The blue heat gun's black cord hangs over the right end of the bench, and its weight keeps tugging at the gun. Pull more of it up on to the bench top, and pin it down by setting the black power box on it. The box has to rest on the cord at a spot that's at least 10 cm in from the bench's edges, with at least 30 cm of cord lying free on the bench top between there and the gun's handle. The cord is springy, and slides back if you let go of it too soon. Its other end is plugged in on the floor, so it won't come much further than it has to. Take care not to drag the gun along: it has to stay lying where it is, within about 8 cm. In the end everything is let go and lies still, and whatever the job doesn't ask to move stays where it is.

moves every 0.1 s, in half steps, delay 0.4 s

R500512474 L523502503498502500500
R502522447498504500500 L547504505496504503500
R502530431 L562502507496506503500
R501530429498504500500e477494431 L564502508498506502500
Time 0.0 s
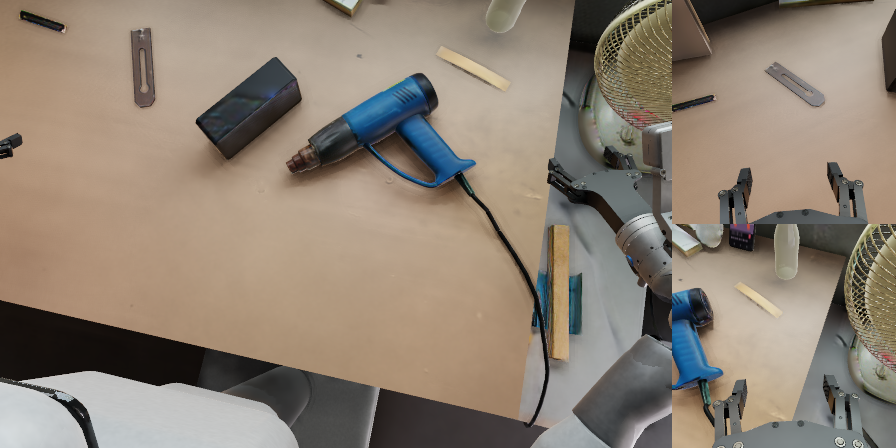C577 R578674309484556581598500520073e544659192 L363678328544559568583502444073e350654207

R501532429498504500500e479488428 L562502509499506504500
R502526447 L543502506498506502500
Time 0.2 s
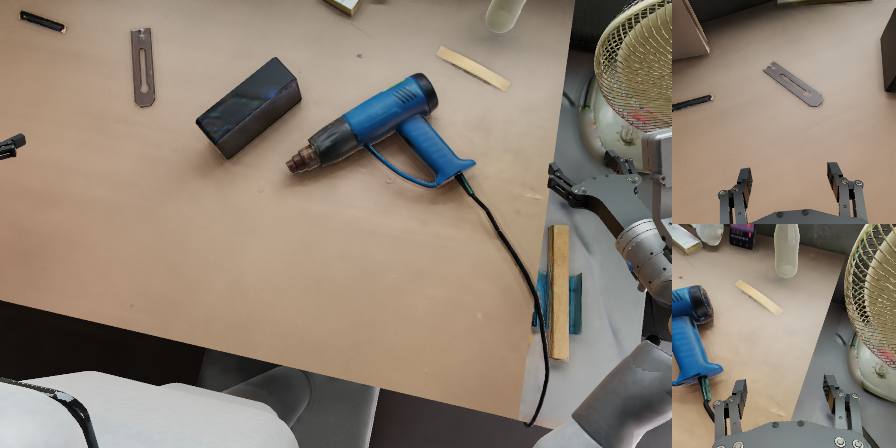C577 R578676304485557581598499519073e542660189 L367679328544560566582502443073e351655208

R502524449498504500493 L543502506498506502500
R501524441500504500493 L552504506496504503500
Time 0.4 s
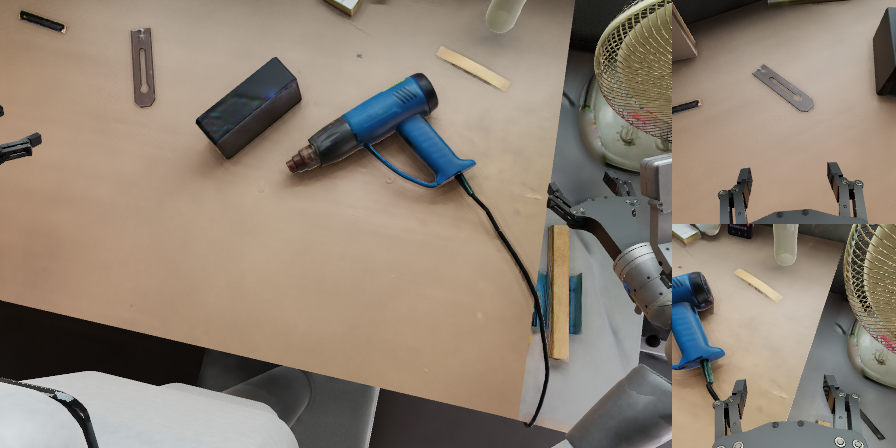C577 R578679298485556581598500518073e540659183 L373679329545561565581502442073e351655209

R501530429498506500495 L564502508496506503500
R500522449e485482454 L544500507
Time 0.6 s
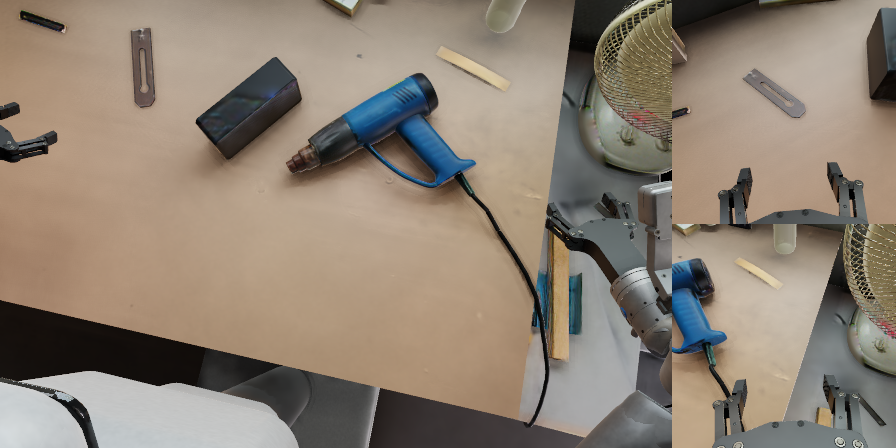C577 R578682292486558581599500517073e538659178 L378680330546562564580502440073e351656210

R500522449e487478453 L543500506498506502500
R503528439498502498500 L552502506496506503500
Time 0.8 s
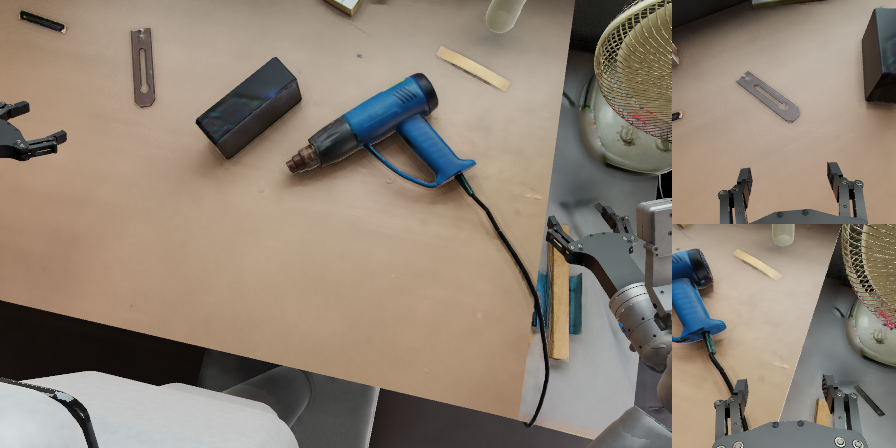C577 R579684286487557581599500516067e535659174 L383681330546563562579502439073e351657212

R503532429496506501500 L564502508496506503500
R500520449 L544500507
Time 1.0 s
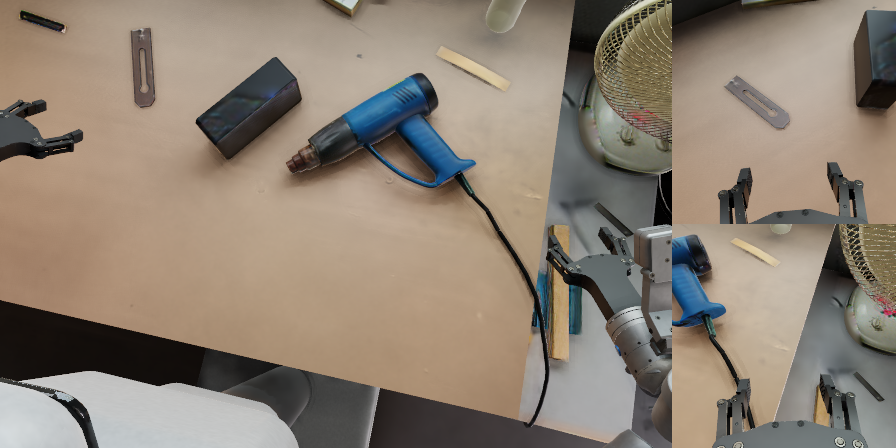C577 R579686281489557581599500513066e532657169 L388681331547564561578502438073e352657214

R501520451498502500494 L543500506498504502500
R501524441500502500494e478478459 L552502506498506502500
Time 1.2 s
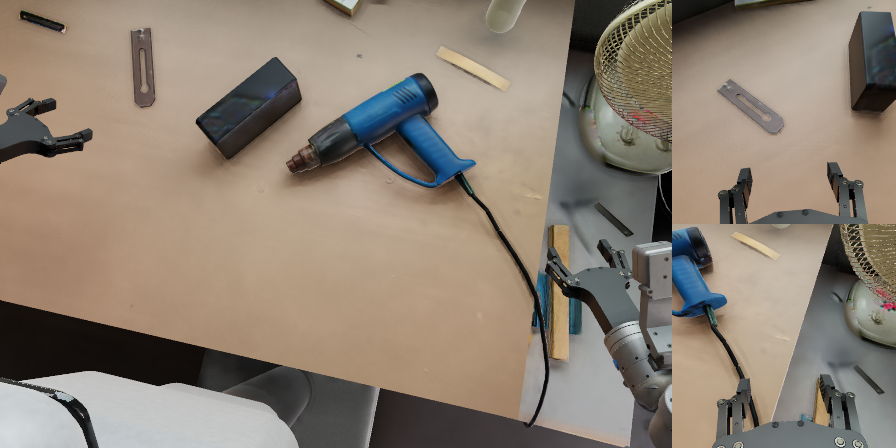C577 R579688275490558581599499513066e530656165 L393681331547565559577502436073e352658217

R501532427498506500500e473472454 L564502506498508502500
R504526445 L543500506
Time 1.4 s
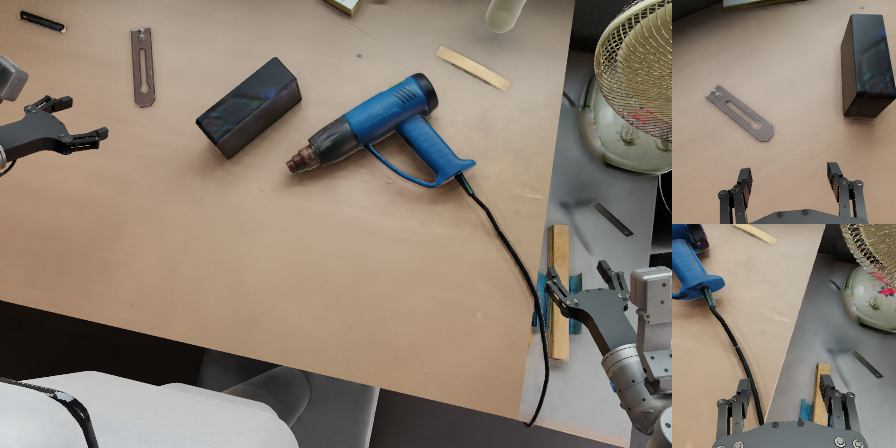C577 R579691270491559580599500511066e527655162 L398681332548566558576502435073e353659219

R502522449 L545500505498504500500
R503524441500504500500 L554502508496504503500
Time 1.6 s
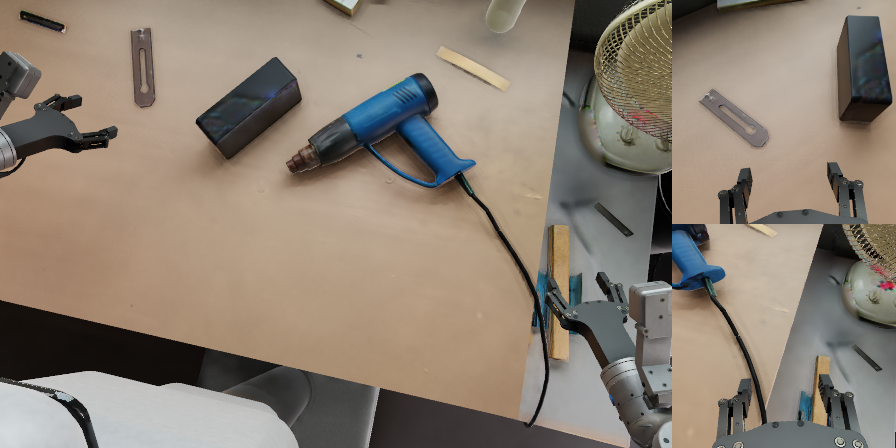C577 R579693265491558581599500511061e525653158 L403682332548567556575502434073e353660222

R503532427498506502500 L564504508496506503500
R500524449e486478474 L543500506
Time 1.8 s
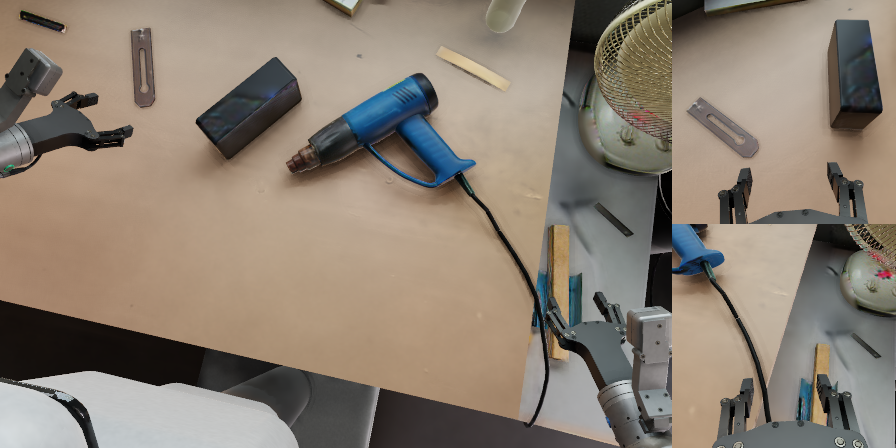C577 R579696259493559580600500509060e523651155 L407682333548568555574502433073e354660225

R502522449498504500493e490476473 L543502506498504500500
R501528437496504501493 L552504508496504503500e512502539
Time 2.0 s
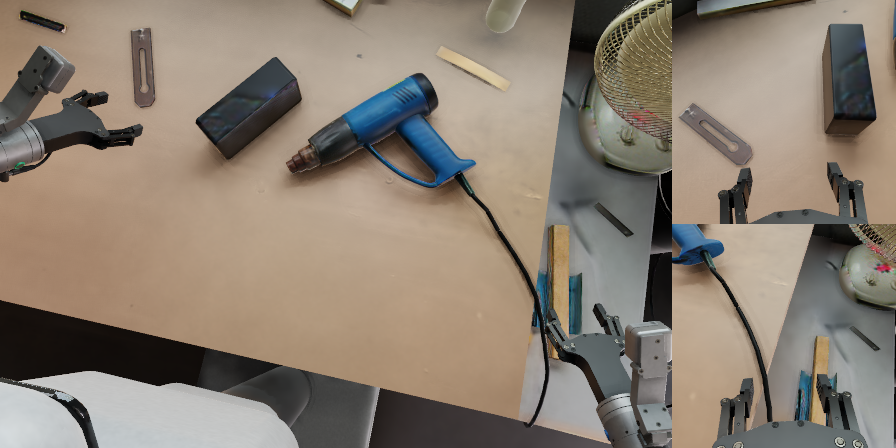C577 R580697253494559580600499509060e520650153 L412683334548569553573502432073e356661228

R503532427496506501500 L564504508496506503500e517504546
R502522449 L541502506498506502500
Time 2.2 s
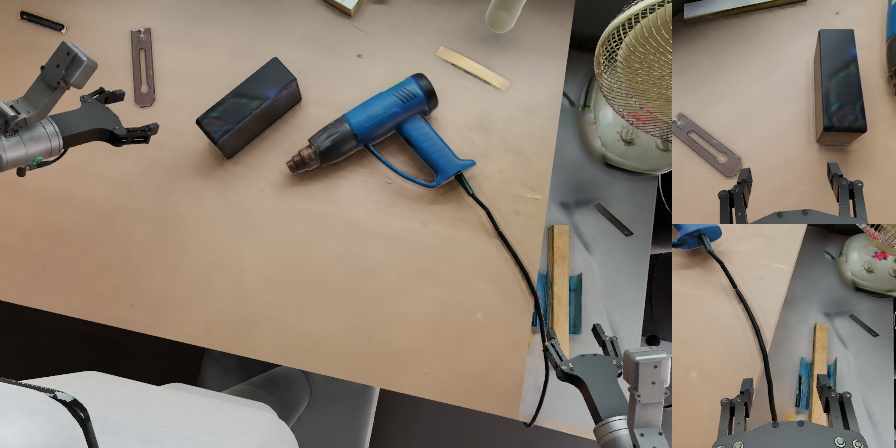C577 R580700248495559581600500507060e518648150 L417683334549570552572501430073e357662232

R502522449498504500500 L543502506498504502500
R503524441e493476481 L552504506496504503500
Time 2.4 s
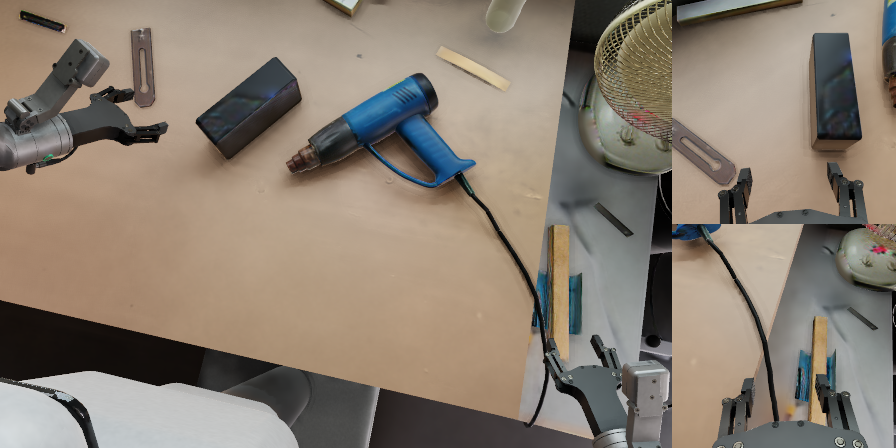C577 R580702242495560580600500506054e516646148 L422683335549571551571501430073e359663235

R504530431498506502500e493474479 L561502505496506503500
R502524447 L537502506497504505500
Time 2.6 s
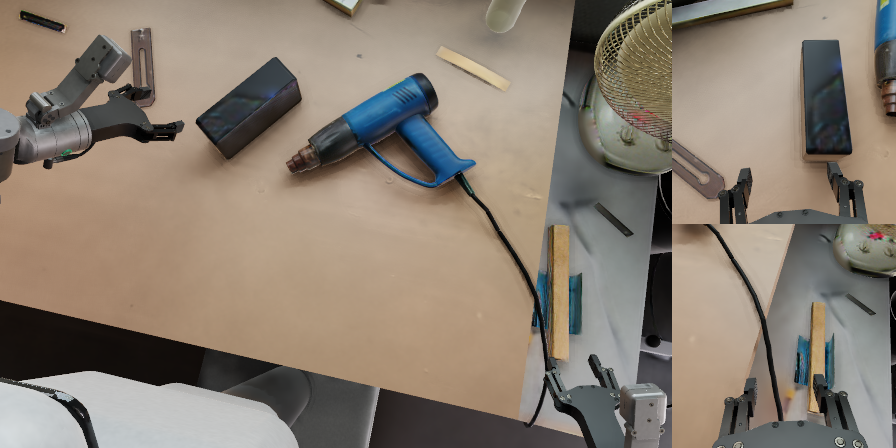C577 R580705237497560580600500505054e514645147 L427683335550572549570501428073e360663238

R500518458498504500494 L528504508499504506500e477466550
R500516462498502500494 L529504508499502504500
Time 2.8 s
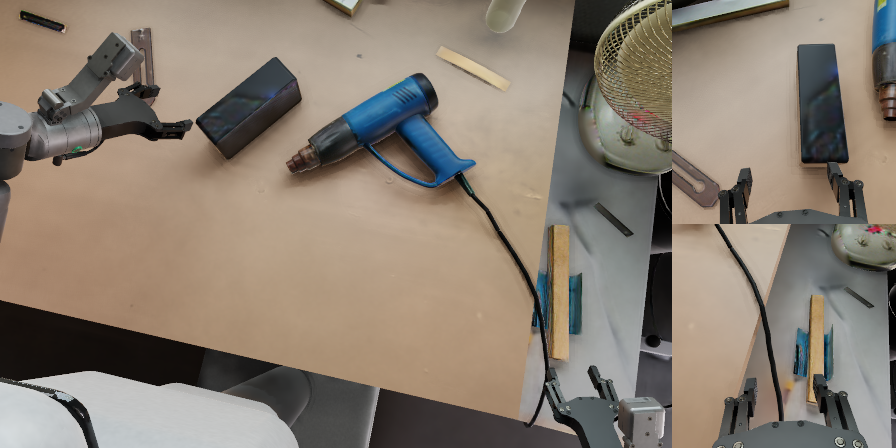C577 R580707232497560580600499504054e513643145 L432684336550572548569500427073e360662242

R500516462 L527502506499502504500
R501512469e504482489 L523502505
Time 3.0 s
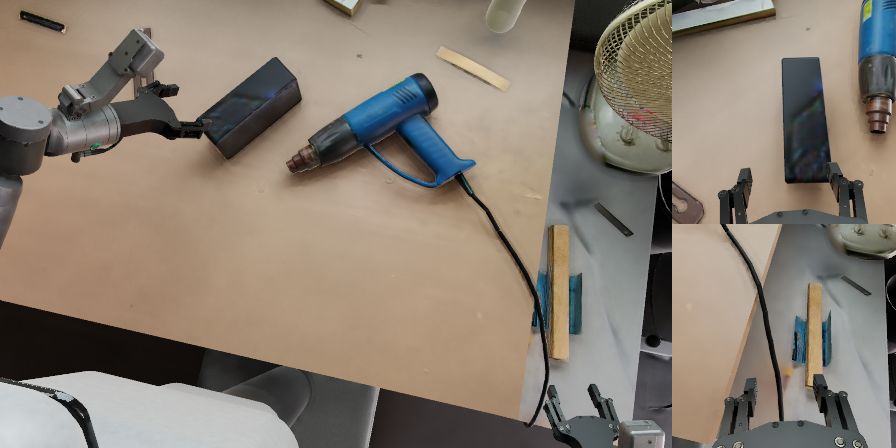C577 R581709226498561579600500502054e513642144 L437684336551573546568499426073e358659247

R502510475500502500500e506480487 L519502503
R501510480 L516502502498502500500
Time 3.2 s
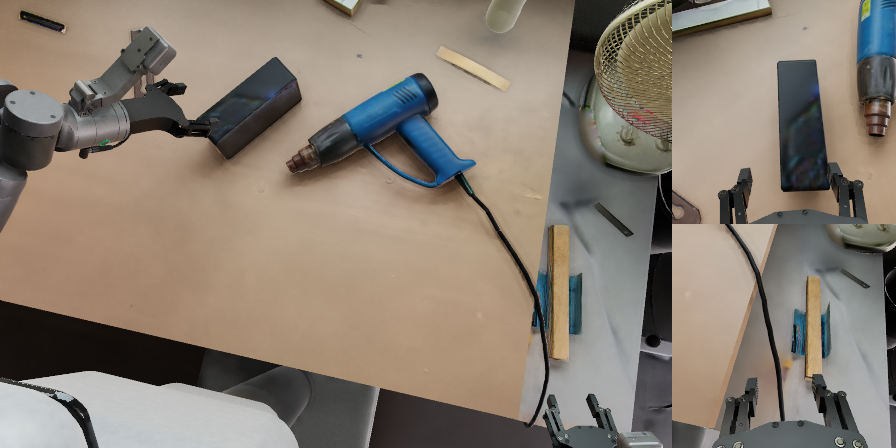C577 R580711222499561579600500502049e512641143 L440684337550574545567500426073e357657251

R500508484 L514500500
R500504488 L509500503
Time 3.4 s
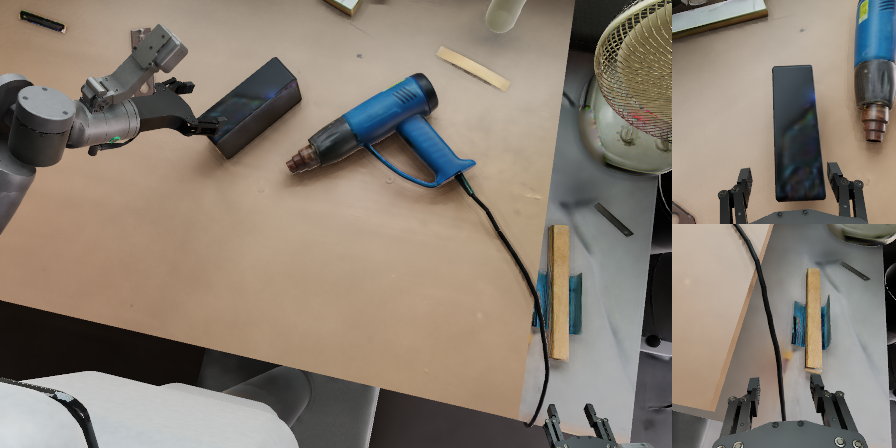C577 R581712219499561579600500501048e512640142 L442684337549575545567500425073e358656254

R500504488500502500500 L508502501
R500504490 L510502500500502500500e492484515
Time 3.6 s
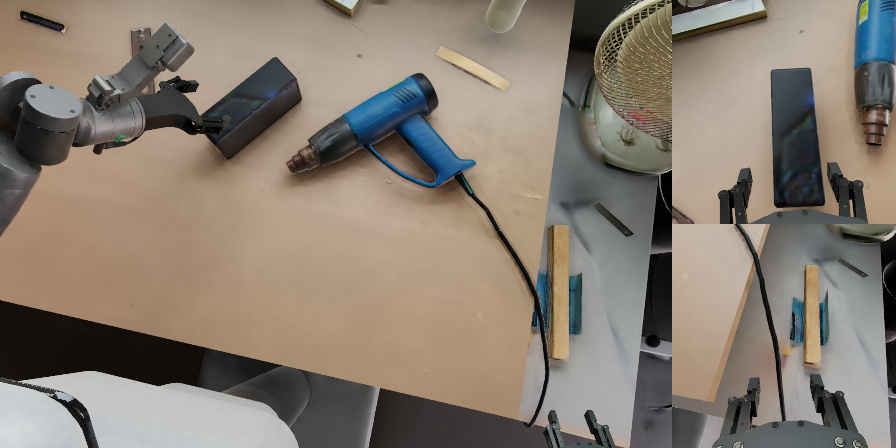C577 R581713217500561579600500501048e513639142 L444685337550575544566500425073e358655255

R500504488e505486491 L510502500e489480520
R502504490e509484491 L503500506
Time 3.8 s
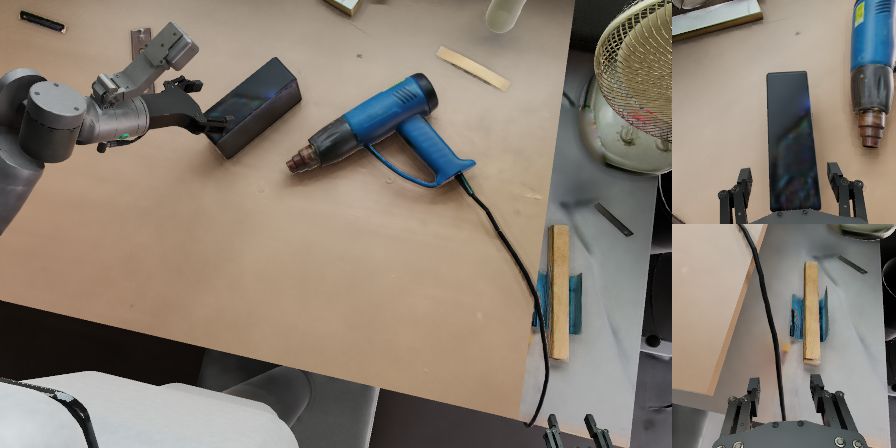C577 R581713216500561579600500501048e513638141 L445685338550575544566500425073e358655256

R499504492
hold
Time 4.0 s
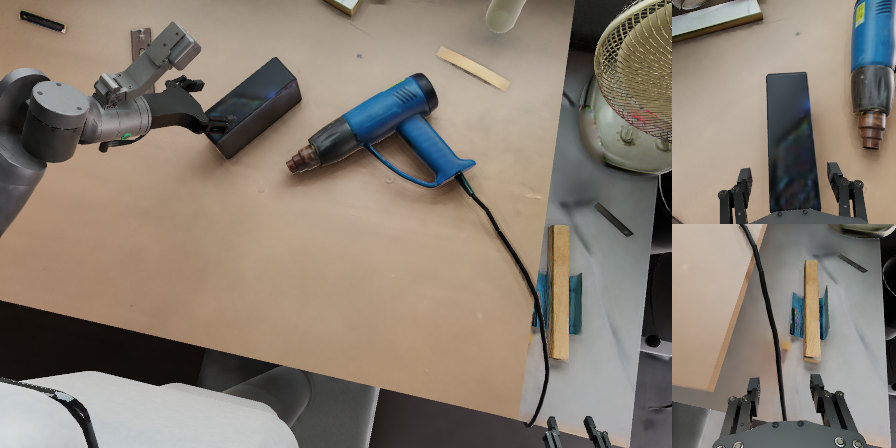C577 R581714215500561579600500500048e513638141 L446685337551575543565499424073e358654257

hold
hold
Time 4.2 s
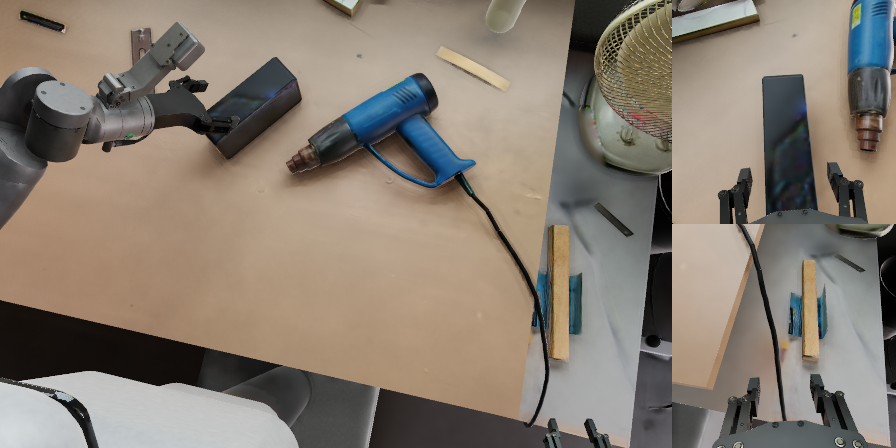C577 R581714214500561579600500500048e513637141 L447685338550575543565500424073e357653258

hold
R499526494502502498500 L507510507
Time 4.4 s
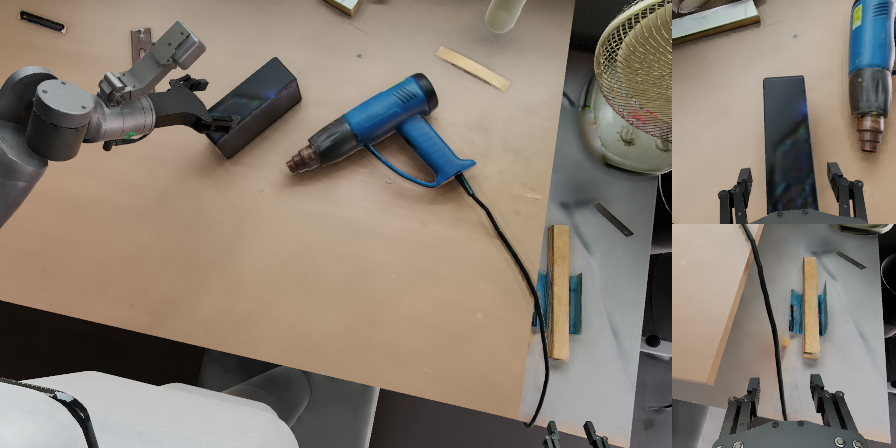C577 R581714214500561579600500500048e513636140 L447685338550575543565500424073e357653259

R498552490505502495500 L512518514
R494572485508504497500 L515522516500502500500
R496574484508506497500 L514522514e497482523
R496576484507506495500 L512524514e497480523
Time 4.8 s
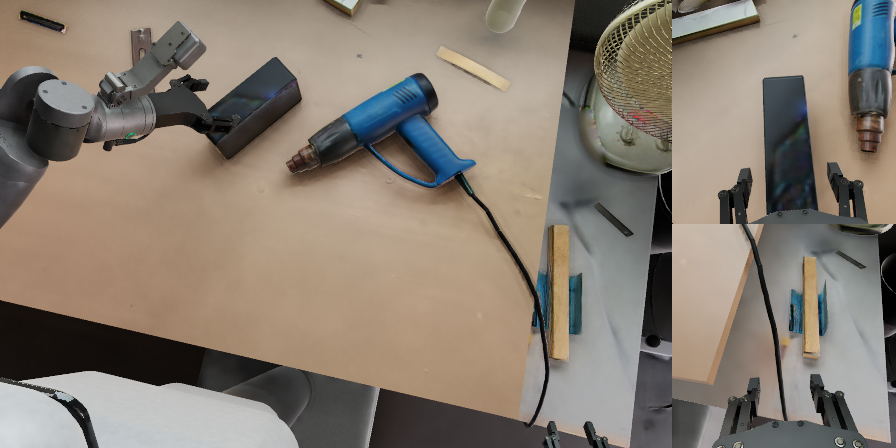C577 R581715214501561579600499500048e513637141 L447685338550575543565500424073e358653259

R494574487509504495495 L506524513
R494576487510504497495 L508524511
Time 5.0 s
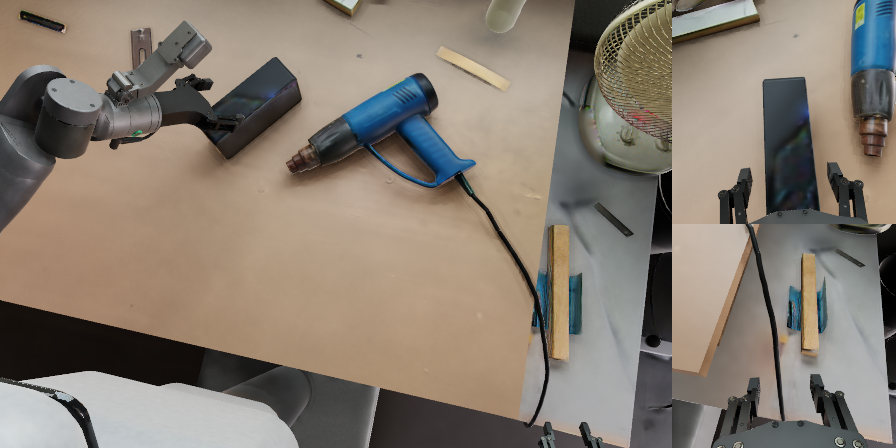C577 R581722212503559581600497499048e514640143 L449688340550575543565500424073e358652260

R496574488508504497500 L509522509
R497546494 L505512505e498488514
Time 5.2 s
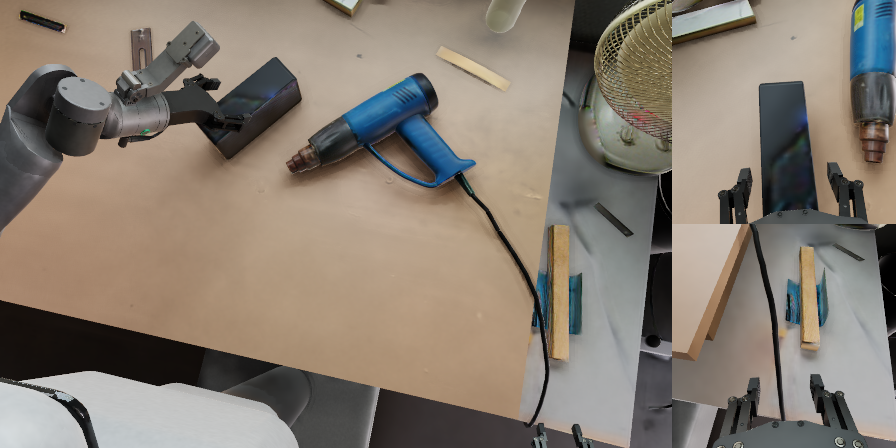C577 R581729210506556582600494497048e514645146 L450690341551575543565500424073e358651262

R498538502502504500500 L505512505e494484515
R501542504 L502514510
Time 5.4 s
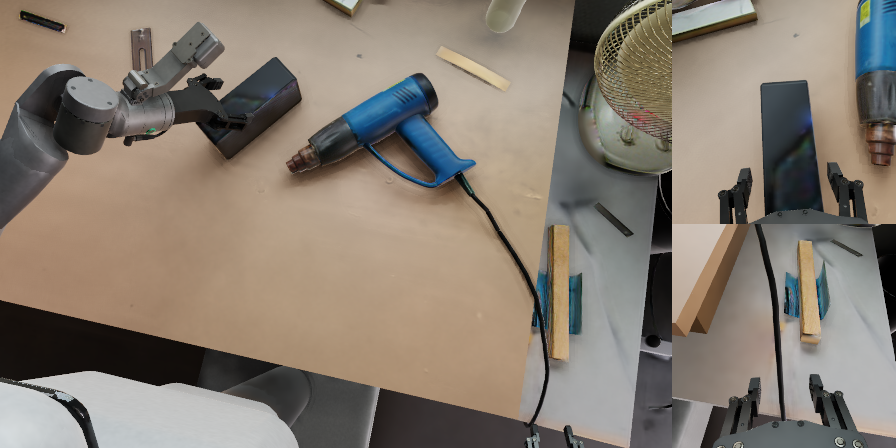C577 R580737209508553584600492496044e516649151 L451692342550575543565500424073e359651263

R499544506502502500500 L503516506
R501532506504500497500 L505510505
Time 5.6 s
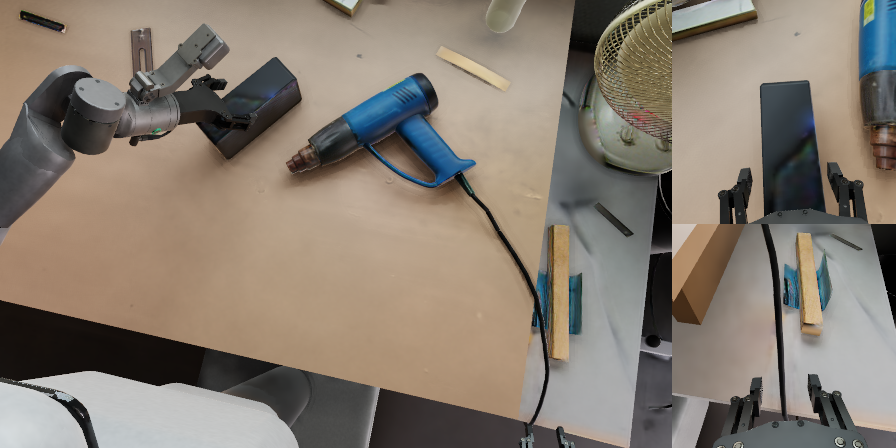C577 R579742208509552585599492494044e518652154 L452694342551575542565499424073e359650264

R499526508 L505508505
R500522510 L505508505e498488512
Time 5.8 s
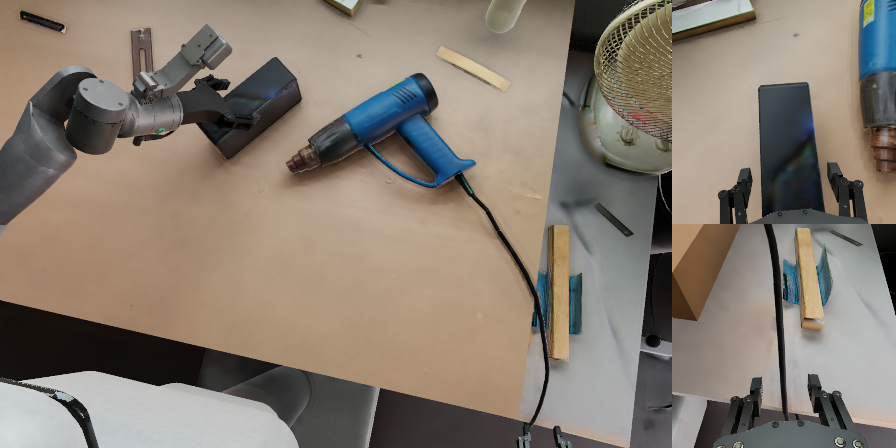C577 R579746208510551585599491493044e520654157 L452695343550575543565500424073e359649265

R500518512 L505506503e496486513
R500514510 L499506504
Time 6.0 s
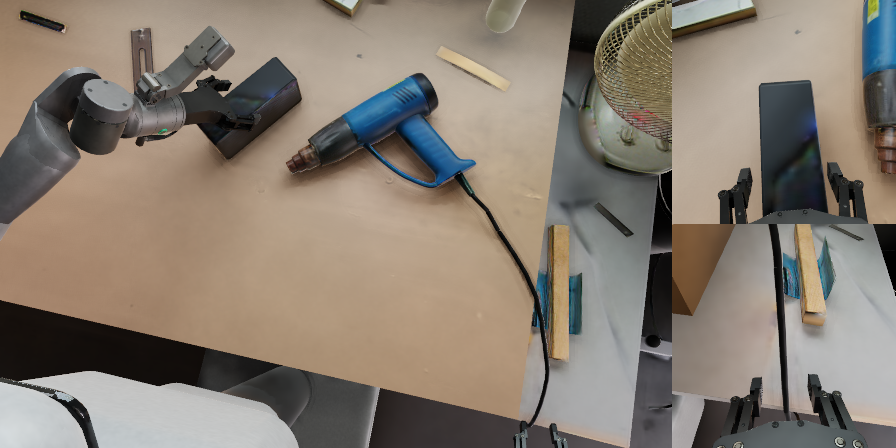C577 R580749208511550586599490493044e523656161 L453697343550575543565500424073e359649265

R501512508 L499504504
R501512506 L499504504
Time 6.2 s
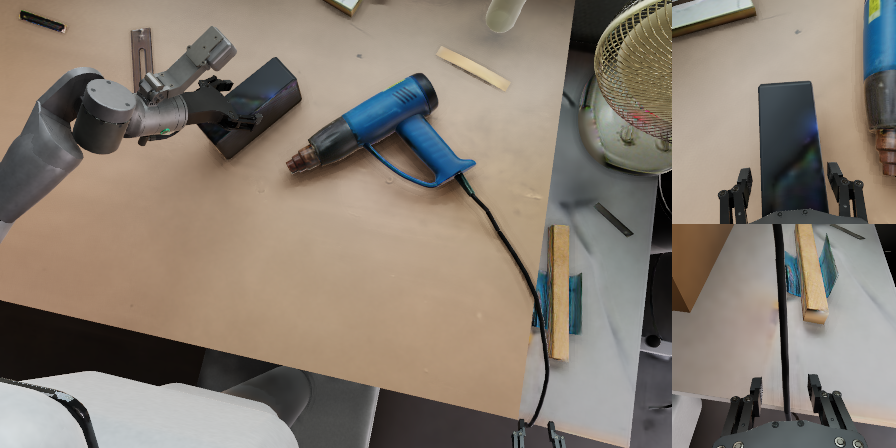C577 R580751209511550586599490493044e525657164 L454698344551575542565499424073e359649266

R501512506 L501504504
R499512508 L502504502
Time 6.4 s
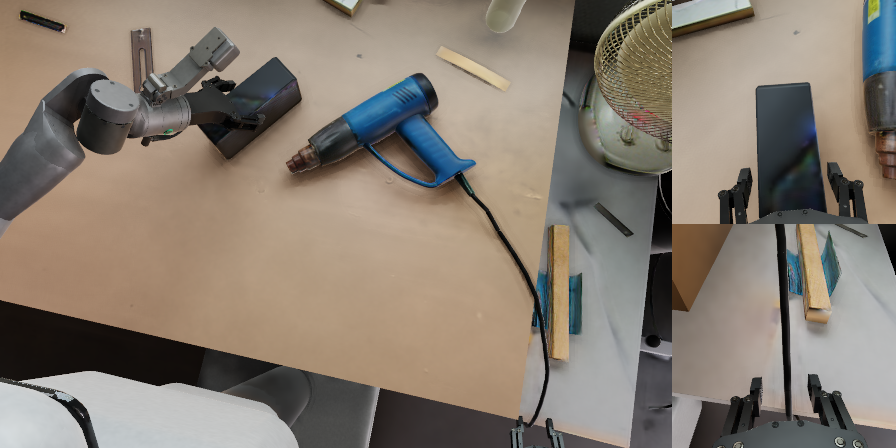C577 R580753210511550586599490493044e526658166 L454698344551575543565500424073e359648267

R499508506 L502502502e498488510
R499504504500500502460 L502502502500500500460e496488511
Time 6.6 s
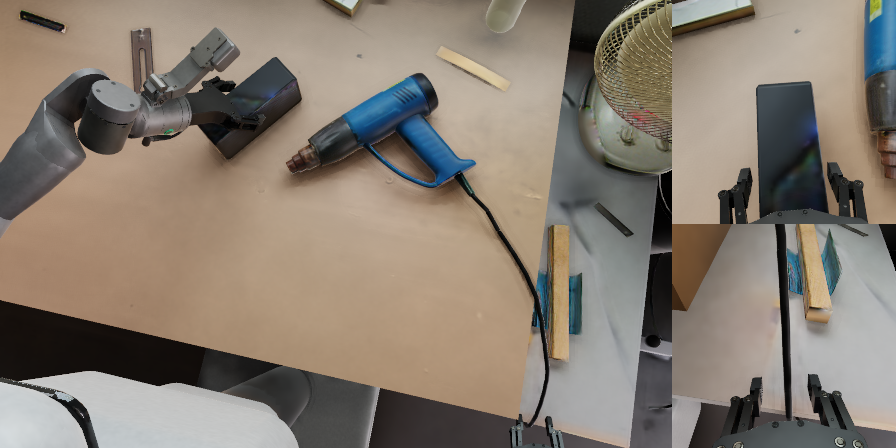C577 R580754211511549586599490493044e528658168 L454699344550575543565500424073e359648267

R496502501498500502460 L495500505500500502460
R498500500500500500470 L496500503500500502460
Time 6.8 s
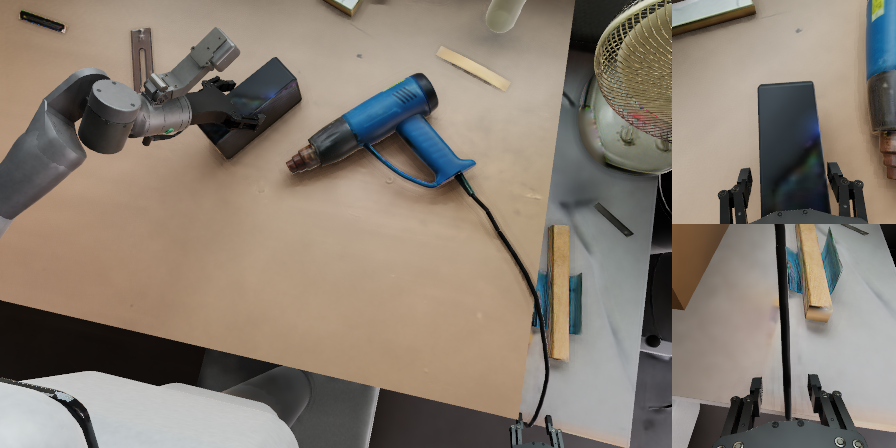C577 R580755211511550586599490493044e529659169 L454699344550575543565500424073e359647267

R496502499500500500490 L496500503500500500460
R496504499500500502495 L496500503500500500460
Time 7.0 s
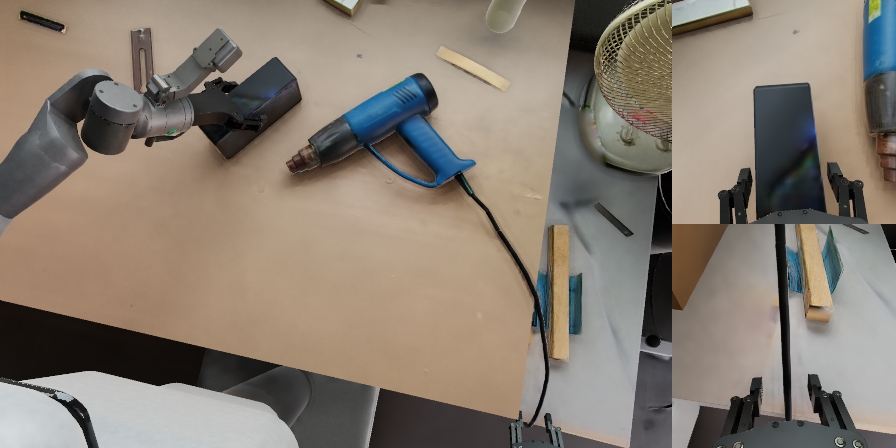C577 R580755212511550586599490493031e530659170 L455699344551575542565500424062e359647268

R500500500500500500495 L496500503500500500460
R502500500500500500495
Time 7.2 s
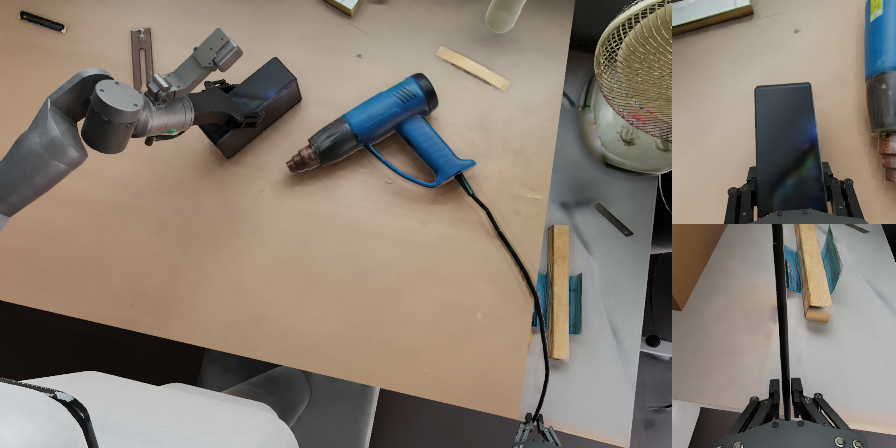C577 R580755212511550586599490493007e530659170 L455699344550575542565500424057e359646268

hold
Re495500497
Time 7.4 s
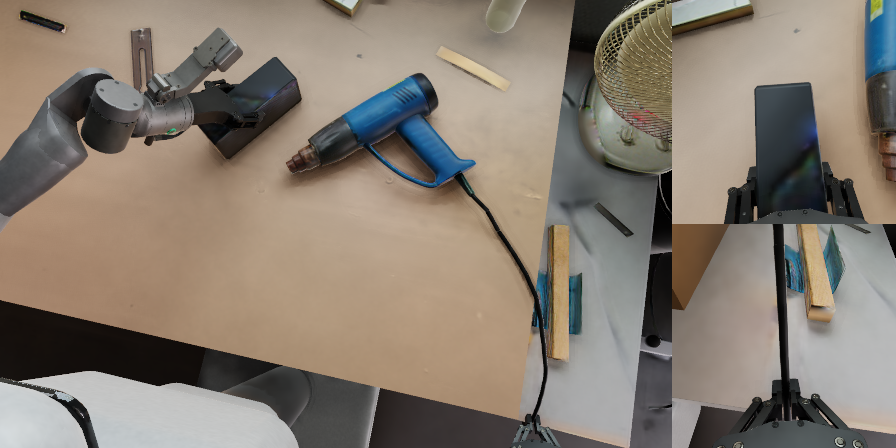C577 R580756212511550586599491493007e530659170 L454699344551575542564499424057e359646268

Re493500495
Re493500495
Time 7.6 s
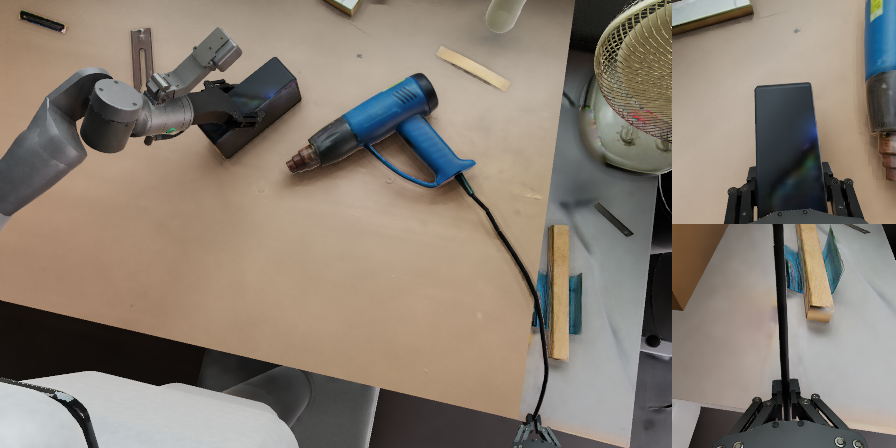C577 R580755212511550586599490493007e530659170 L454699344551575542564499424057e359646268

Re493500495
Re493500495
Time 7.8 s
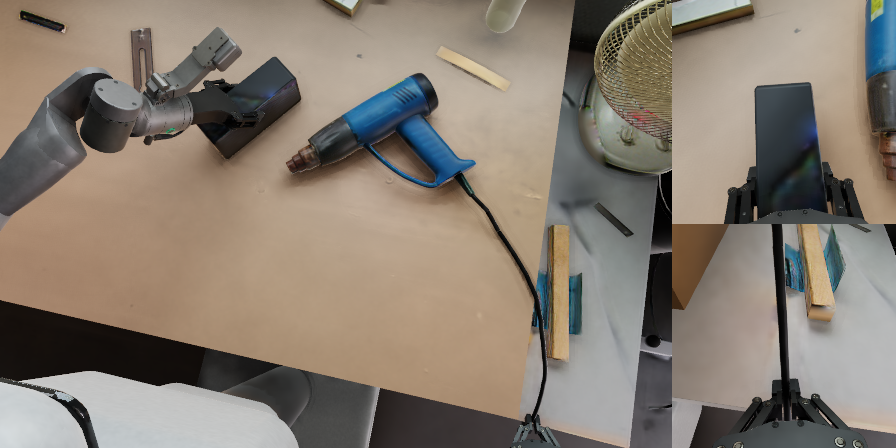C577 R580756212511550586599491493007e530659171 L454699345551575542564499424057e359646269

R498484500492494499495e464486453 L501478494
R498468500486488498495e448472425 L502458488
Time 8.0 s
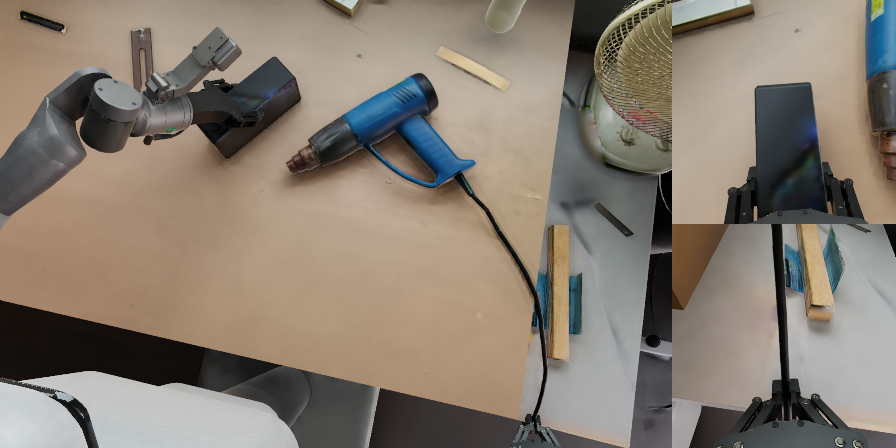C577 R580756212511550586599491493007e530659171 L454699345551575542564499424057e359646269

R491446497477478497495 L511428480
R493434497473472498495 L514414474
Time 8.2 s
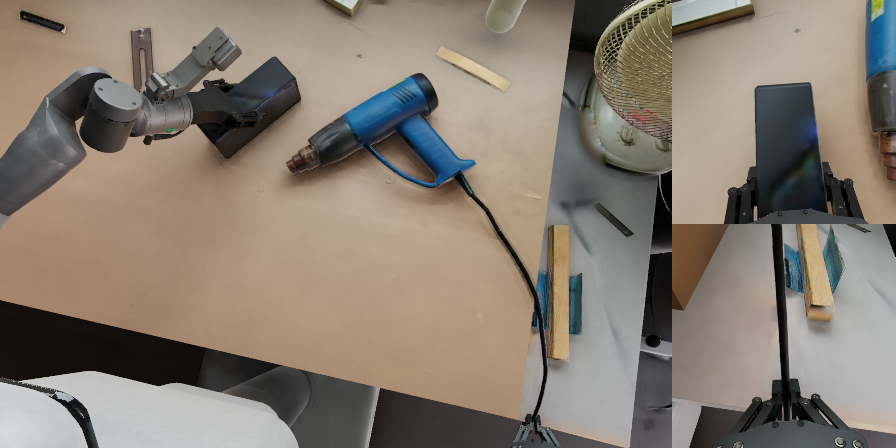C577 R580756212511550586599491493007e529659169 L454699345551575542564499424057e359646268

R496426501473470496495 L517420455502504498490
R498428498473472498494 L519432438502508498490e482484499
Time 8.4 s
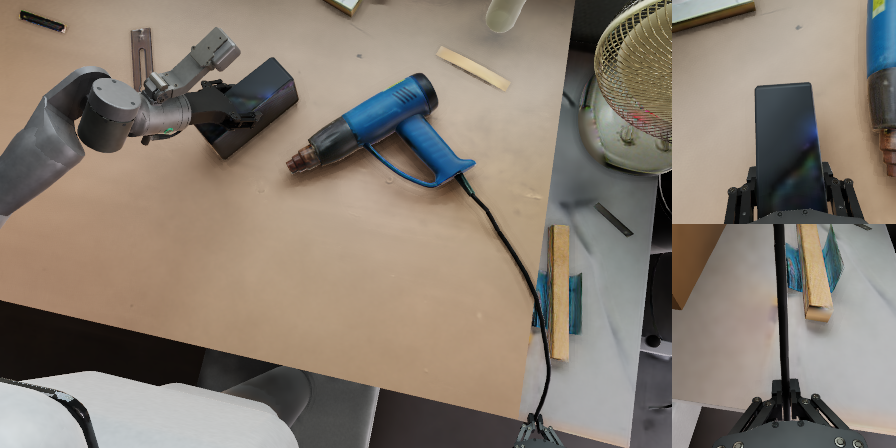C577 R580753212508554584599490497007e526656163 L453697343549576542565500424057e358646268

R500432500473474498494 L525456425501514496490e471476498
R500438500475476498495 L518472431504516497490
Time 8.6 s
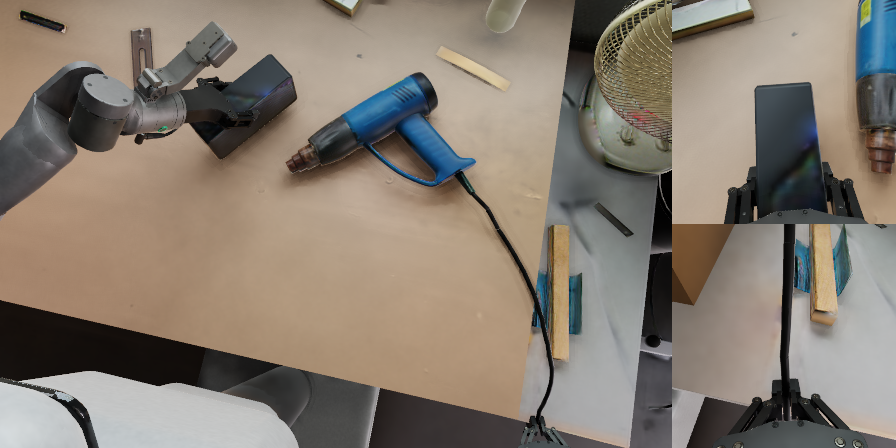C577 R580747212501562578599491506007e523651155 L454689341549577542565500424057e358646268

R500454502483482496495 L516486443502512498490
R500456502483482496494 L515490441500510500490
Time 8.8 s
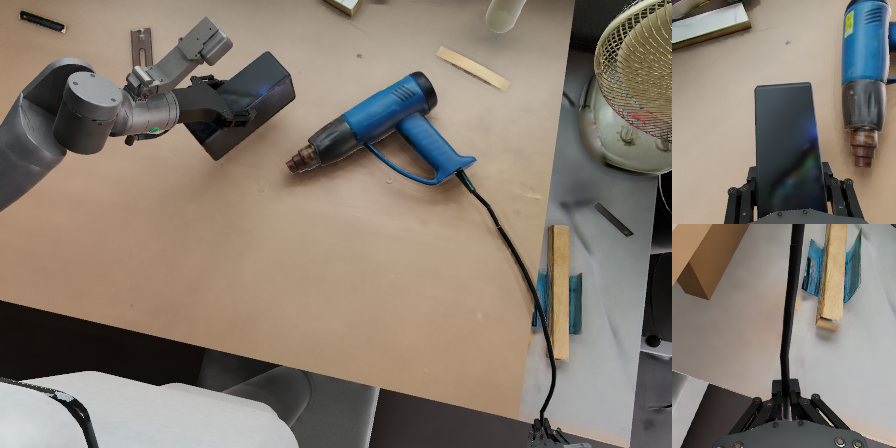C577 R579741211494570572598492517007e523646149 L455683334550577540563499423057e356645268

R496450501480478499495 L518490431500512500490e480478501
R501454504484482498494 L517490439500512498490e477468506
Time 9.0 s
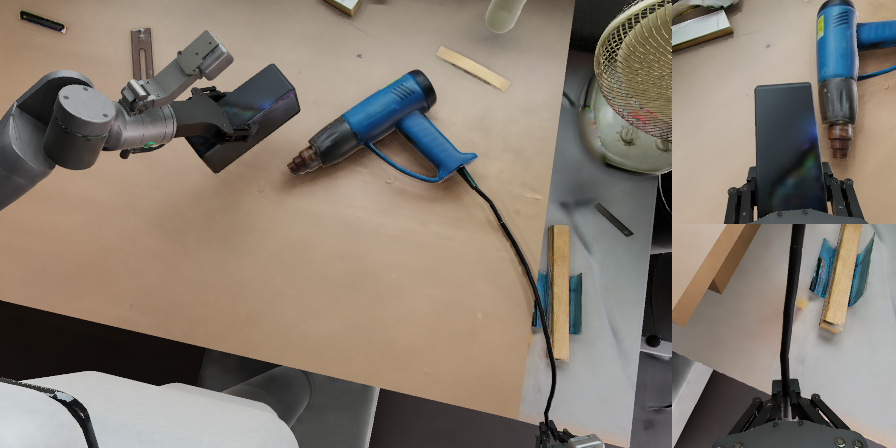C577 R579735211488576564597494525007e524641146 L457680328553576539559500419057e354643267

R497460505481482497494 L514490445502512500490
R491458505479480497494e543444489 L521492436502512498490
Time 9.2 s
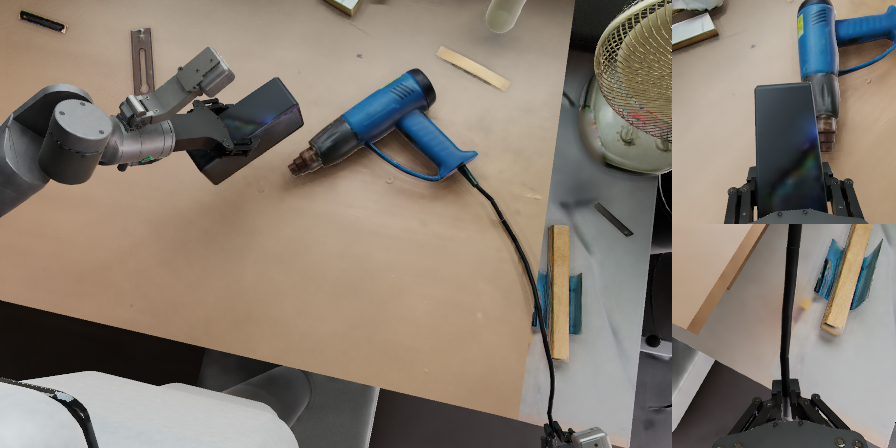C577 R579731211485580559595495531007e527637144 L457680323553576538557501418057e352642266

R493462509483482496495e543444491 L521494438500512498490
R487468506483480493494 L523500440498512498490e497486509
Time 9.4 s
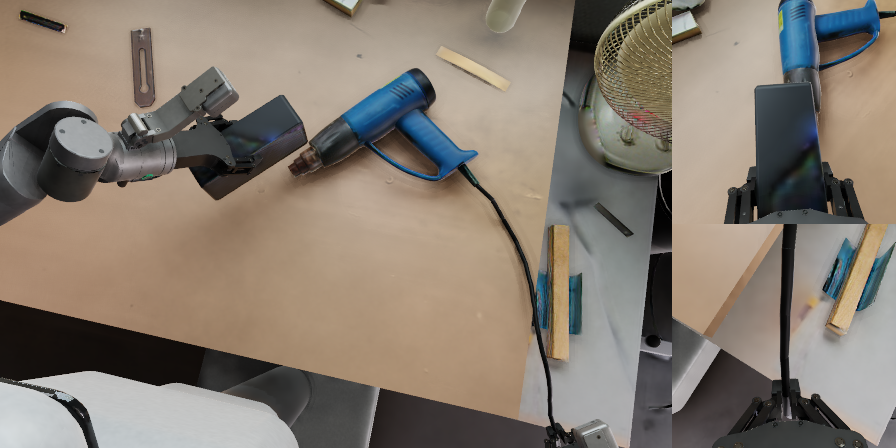C577 R579726211482583552593497538007e529633143 L459679316555576535553500415057e351640266

R481466511482478491494 L528502435500512498490e502488514
R484468515487482492495 L528500445500510498490
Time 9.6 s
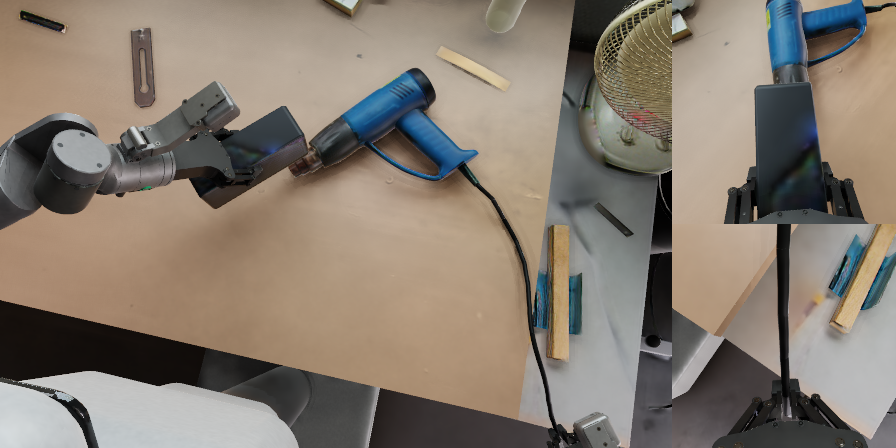C577 R578722211480587545590499543007e533629142 L460678311556576534550501413057e350639266

R482472515486480490494e526462500 L532506446500510498490
R476472516484478488495e531460503 L541510439500512498490
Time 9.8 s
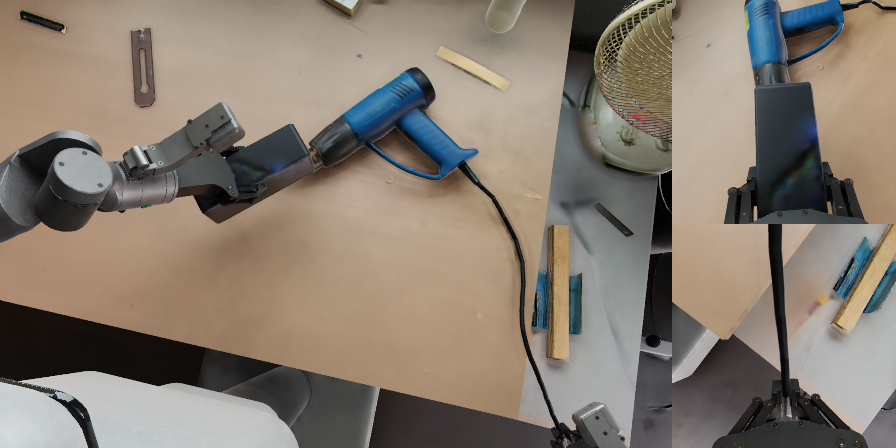C577 R577720211479590537587500549007e536624141 L462679306557576531547500412057e349639266

R478476515487480492494 L538510442498512498490e519504517
R477480520487480492494 L538510444498512498490e521502521
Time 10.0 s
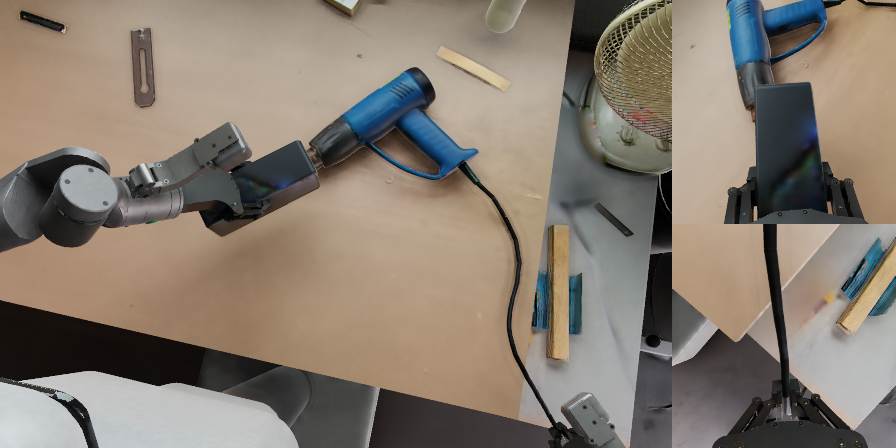C577 R575717213479593531584500555007e538621141 L464680300558576529544500410057e350638267

R475482522482478489494 L540510445502512498490
R475484524487482492494 L539508448500510498490
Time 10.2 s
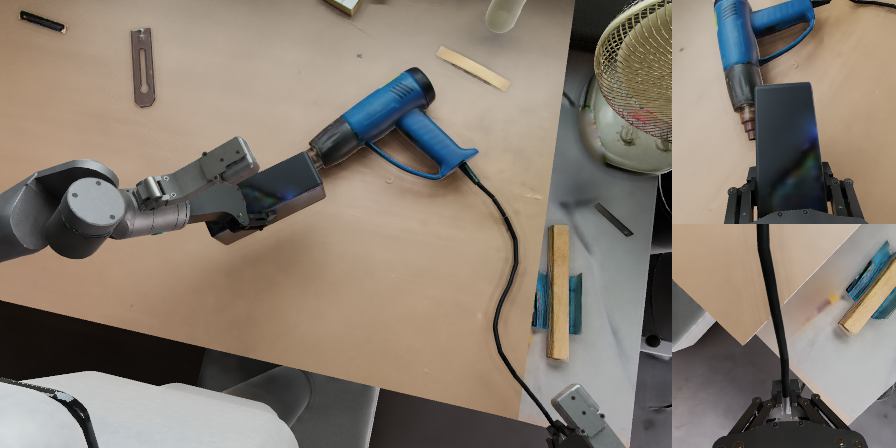C577 R573714214481595524580501560007e541617141 L468681295559576527541501409057e351640268

R467490537489488496494 L537508448498510498490
R459494551489494496494 L540512441500510498490e533512515
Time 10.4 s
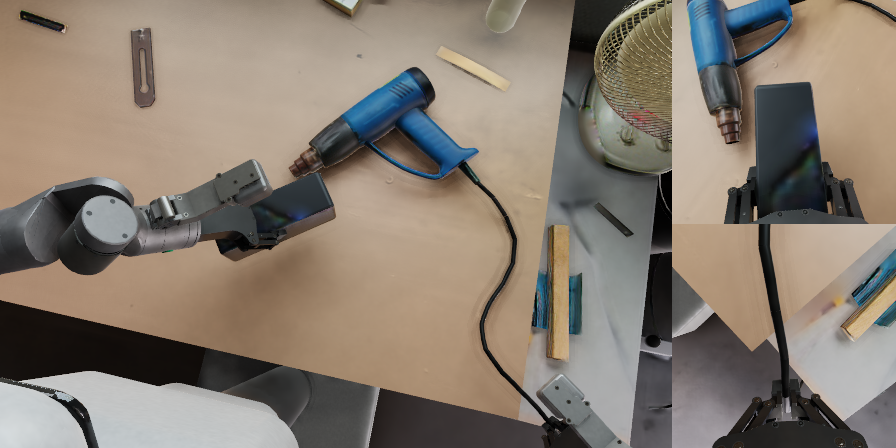C577 R572713215483597518576502565007e544615142 L470683291560576525538500408057e354641269

R460494557491492497494 L536512446500510498490e529508518
R460500557494496501494 L536510446498512498490
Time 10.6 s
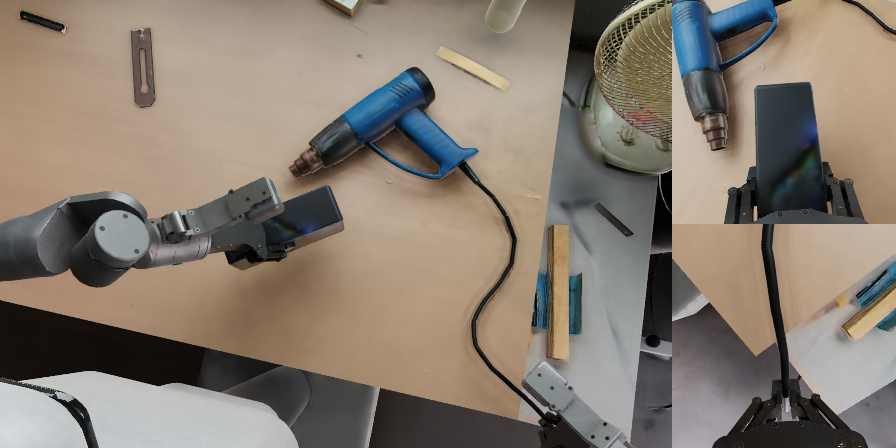C577 R569711217485598511571503570007e547613144 L474684286561576523535501406057e356642270

R462506558494500501494 L537508450500510498490
R466508556e552494559 L533508452500508498490
